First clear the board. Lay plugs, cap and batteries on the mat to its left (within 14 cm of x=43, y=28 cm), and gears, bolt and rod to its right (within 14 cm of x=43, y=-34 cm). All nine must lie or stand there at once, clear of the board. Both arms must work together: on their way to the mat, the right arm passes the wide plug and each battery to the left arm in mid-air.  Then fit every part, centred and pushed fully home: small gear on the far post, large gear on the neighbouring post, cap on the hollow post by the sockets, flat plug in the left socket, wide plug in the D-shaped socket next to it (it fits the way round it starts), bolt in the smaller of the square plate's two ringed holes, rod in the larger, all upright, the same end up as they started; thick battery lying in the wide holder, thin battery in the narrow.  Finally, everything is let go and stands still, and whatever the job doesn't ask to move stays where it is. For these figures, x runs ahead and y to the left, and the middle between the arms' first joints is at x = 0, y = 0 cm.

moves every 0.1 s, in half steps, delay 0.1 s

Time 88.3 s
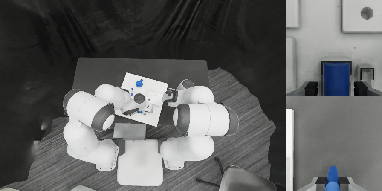C572 R560775333499600501596501471015e551632269 L488786313499600499596501471045e442640280

R512508504 L502514496
R492468504 L506498500
R494486494 L500496502
R504510494
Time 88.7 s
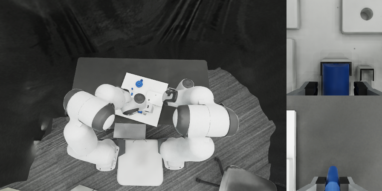C572 R561775333499600500596501471015e551631269 L489787312499600499596501471045e442640280

R502504502
hold
hold
hold
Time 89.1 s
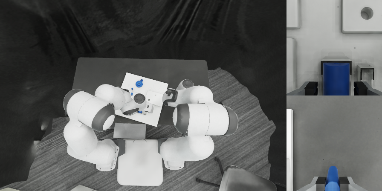C572 R561776333500600500596501471016e551632269 L488787312499600499596501471045e442640279

hold
R494474498 L494474502500502500500
R490448498 L488446504500506500500
R452446492 L445444518500526500500
R418468485 L411462529500542500500
R381498480 L380492540498554498481
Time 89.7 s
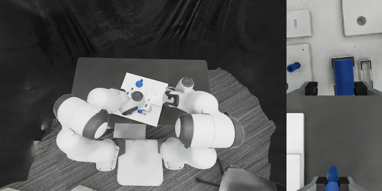C572 R555767332499600500596501471016e551629259 L482778315499600500591501459045e436635272

R375504481 L376500545500560498481
R375504481 L376500543502562498495
R375504481 L376498543502562498508
R371506481 L372498545500562500500
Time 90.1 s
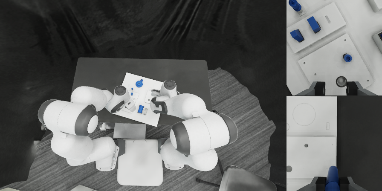C572 R533768328500600500596500472016e547628257 L460778323499600500569500428026e427634271

R372506485 L374500545500562500500
R372506485 L380500546500562500500
R373506483 L380502546500562498500
R373506483 L390508540498550500500
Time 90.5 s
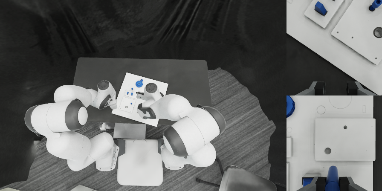C572 R503768324499600500596501471016e539630260 L430778333500600500524500403026e414635271

R372506485 L405514535498538500500
R374506485 L433520528500524500500
R377506483 L443522524500512500500
R392510486 L463518515
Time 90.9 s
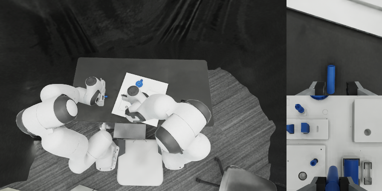C572 R476769320499600500596501471016e531633265 L412781340500600500501500400026e404638274

R406514491 L478514511
R440532496 L490506504
R462546499 L494502502
R488544502
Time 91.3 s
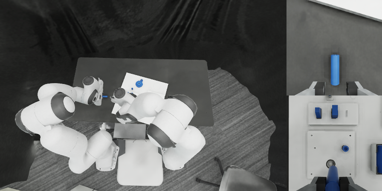C572 R460773317500600500596500471016e523637270 L408783341501600499499499400026e400640276

R494530504
R498510502
R498502502
hold
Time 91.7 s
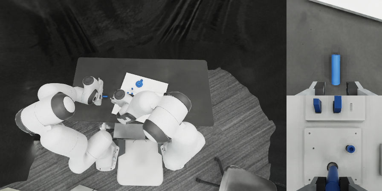C572 R459778317500600500596500471016e519640274 L408783341500600500499500400026e400641276

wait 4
R498510500 L512512498
R496516500 L524524497
R498518500 L522536499
R498514502 L506540502
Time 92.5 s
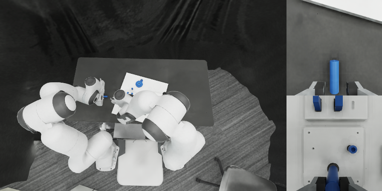C572 R459781317500600500596500471016e518641275 L411786341500600499499499400026e400642279

R500510502 L492530504
R500514500 L498522502
R500514500 L502506502
R500514500
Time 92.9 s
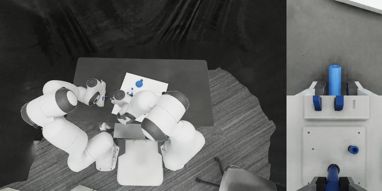C572 R458781317500600500596500471016e518642275 L411792341500600499499499400026e399646284

R500514500 L500498500502500500474
R500514500 L500498500502500500474
R500514500 L500498500502500500486
R500514500 L500498498500500500486
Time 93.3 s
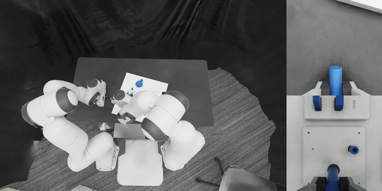C572 R458781317500600500596500471016e518642275 L411792341500600500499500400014e399646284

R500514500 L500498500500500500486
R500514500
R500514500
R500514500
R500514500
R500514500
R500506500
R500498500
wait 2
R502502500
R500506500
R500508500
R500512500
R500512500
R500512500
R500512500
R500512500
R500512500
R500512500
R500512500
R500512500
R500504500
R500498500
hold
R502498498
R502502498
R502506498
R502508498
R502512498
R500512498
R500512498
R500512500
R500512500
R500512500
R500512500
R500512498
R500512498
R500504498
R500498498
R502498498
hold
R502502498
R502506498
R502508498
R502512498
R502512498
R502512498
R502512498
R502512498
R502512498
R502512498
R502512498
R502512498
R502508498
R504506496
R504506496
R504506496
R504506496
R502502496
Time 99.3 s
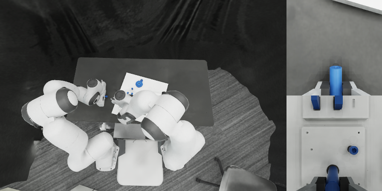C572 R459782317499600500596501471016e517642276 L411792341500600500499500400014e399646284

R502502496
R502502496
R502502496
R502502496
R502502496
R502502496
R502502496
R502502498
R500506498
R498508500
R498510500
R498510500
R500508502
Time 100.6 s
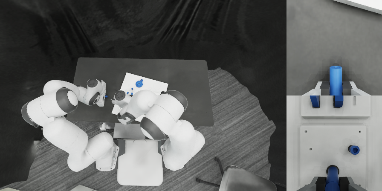C572 R459783317500600500596500471016e517643276 L411792341500600500499500400014e399646284

R500508502
R498508502
R498508502
R500508502
R500508502
R500506502
R500506502
R500506502
R500506502
R500506502500500502514
R498506502500500502512
R502478502500500500512 L500472500
